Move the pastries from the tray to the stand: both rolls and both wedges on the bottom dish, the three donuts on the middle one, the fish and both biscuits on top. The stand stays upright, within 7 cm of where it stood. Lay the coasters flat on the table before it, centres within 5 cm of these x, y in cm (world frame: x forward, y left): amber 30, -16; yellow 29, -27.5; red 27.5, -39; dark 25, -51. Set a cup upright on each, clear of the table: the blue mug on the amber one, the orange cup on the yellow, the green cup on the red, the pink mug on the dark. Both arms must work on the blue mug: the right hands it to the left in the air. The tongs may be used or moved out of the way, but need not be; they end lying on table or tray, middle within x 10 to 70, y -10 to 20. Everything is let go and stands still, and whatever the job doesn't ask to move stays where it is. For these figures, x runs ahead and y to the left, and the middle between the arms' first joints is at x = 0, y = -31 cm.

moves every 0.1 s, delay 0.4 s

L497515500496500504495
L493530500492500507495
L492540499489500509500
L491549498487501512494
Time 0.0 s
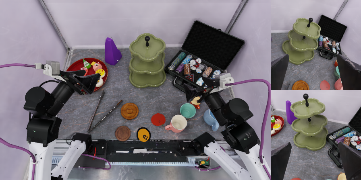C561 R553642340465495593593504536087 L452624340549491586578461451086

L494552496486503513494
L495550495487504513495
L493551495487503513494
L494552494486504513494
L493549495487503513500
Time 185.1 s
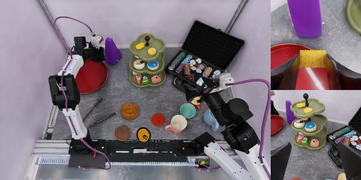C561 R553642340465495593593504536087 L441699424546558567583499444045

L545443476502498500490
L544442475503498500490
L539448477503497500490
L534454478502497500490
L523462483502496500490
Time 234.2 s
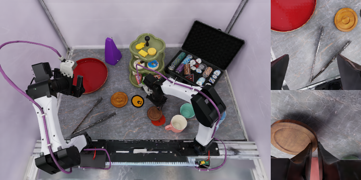C561 R529728347494600505576501565011 L420671351525571566594500465086

R529500515499494503490
R528500514499493503490
R530500515499494503504
R527500514499495503500
R520505511499494502500
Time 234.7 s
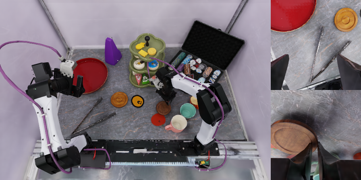C561 R541728353494600505576501565011 L420671351525571566594500465086

R512509508499493503490
R508512507498494503490
R504512506498495503504
R502516503498496503500
R498516501498496503500
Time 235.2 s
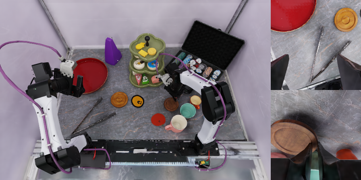C561 R552728359494600506575501566011 L420671351525571566594500465086

R497517500498496503490
R497519497497497503490
R497518496496497502504
R497519496496497502500
R497518497497497503500
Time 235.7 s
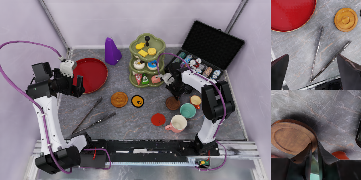C561 R554729361493600507574500568011 L420671351525571566594500465086

R497516496497497503490
R498514495497497503491
R498511496497497503504
R498511496497497502500
R498510495497497502500
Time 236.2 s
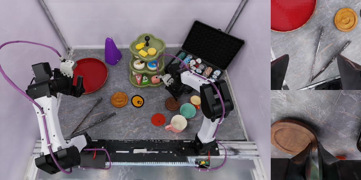C561 R554732362493600507573500568011 L420671351525571566594500465086

R498510495496497502490
R498510495496498502491
R499509496497499501504
R500506497
R501504498
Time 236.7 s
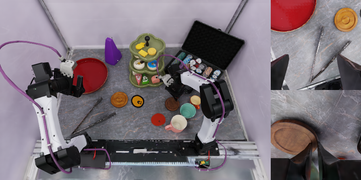C561 R554733362492599507573501569011 L420671351525571566594500465086

R501503498499499499490
R501503498
R501502498499499499504
R501502498
R501502498
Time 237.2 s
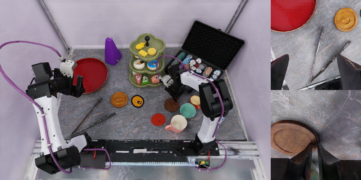C561 R553735361490599505572504569011 L420671351525571566594500465086

R502502498499500499490
R502502498
R502502498499500499504
R501502498
R501502498
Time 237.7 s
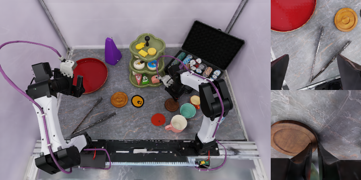C561 R553735361490599505572504569011 L420671351525571566594500465086

R501502498499500499515
R501502498499500499515
R501502498499500499513
R500502496
R500502496
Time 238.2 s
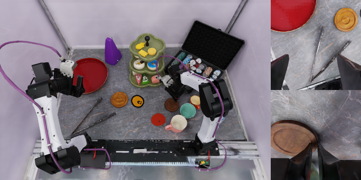C561 R553735361490599505572504569011 L420671351525571566594500465086

R500502496
R500502496
R500482496
R500462495
R500450490
R499440488
R499441479504501503505
R499443469504501504505
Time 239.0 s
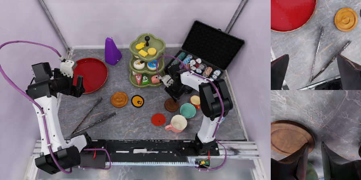C561 R554735361491600504572503570024 L420671351525571566594500465086

R498453469504501504500
R498461462502501504505
R498467458500501504505
R499469458500502504500
R499465457501502504500
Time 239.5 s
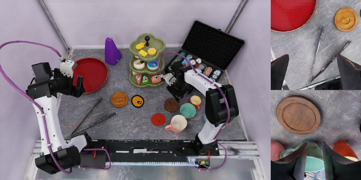C561 R555720354491600504571504570029 L420671351525571566594500465086

R499465458502502504500
R499467459501502504500
R499474468500503503500
R499477472500503503507
R499481475500503503507
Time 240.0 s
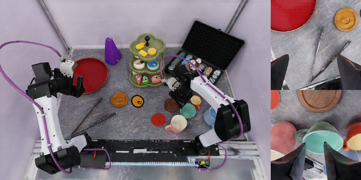C561 R556713342489599503570506571033 L420671351525571566594500465086

R499481476500502503506
R499480478501502503500
R499481481501502503500
R498483483501502502500
R498484484501502502500
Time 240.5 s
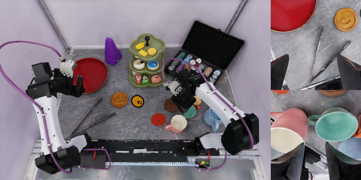C561 R556707331487599503571508570040 L420671351525571566594500465086

R498485485501502502500
R499485485502502503500
R499485487502502503500
R499487489502502503500
R499488492502502502500
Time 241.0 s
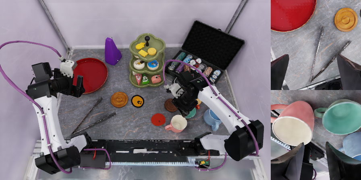C561 R556704327486599502571508570040 L420671351525571566594500465086

R498489494502502502500
R498490494502502502500
R498490494502502502500
R499490496502501502500
R499492498
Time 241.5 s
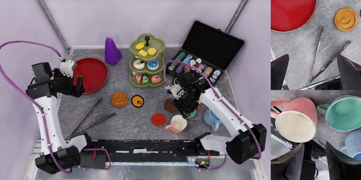C561 R556703325486599502571509570040 L420671351525571566594500465086

R498495501
R498496503
R498497504
R499498503
hold
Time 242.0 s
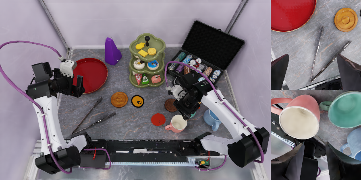C561 R556701322485599503572509569040 L420671351525571566594500465086

hold
hold
R499515502
R498530502
R498541502
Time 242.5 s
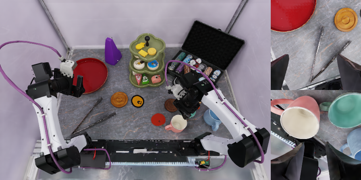C561 R556700323484599504572509569040 L420671351525571566594500465086

R497545502
R496535506
R495527508503500501500
R495520508503501501500
R497517505
R498514503
R500511501
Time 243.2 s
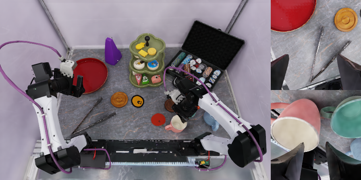C561 R556713322485599502571510569040 L420671351525571566594500465086

R500509501
R501508500
R501508499
R501508499
R501507499499500499460
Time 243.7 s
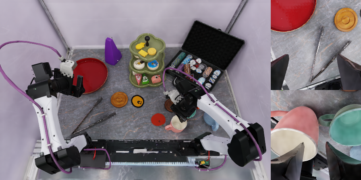C561 R555715324484599504571509569040 L420671351525571566594500465086

R501505500500500500460
R501502501500500500473
R500500500501500500495
R501500500501500500495
R501500500501500500495
